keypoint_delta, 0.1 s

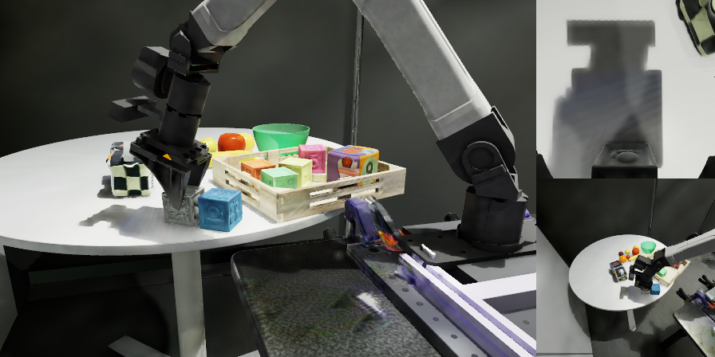R -139 237 657, -33 94 10, 29 0 96, 44. Camera 278, 0 29 96, 100 0 0

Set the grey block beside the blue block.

R502498499518503542492502458
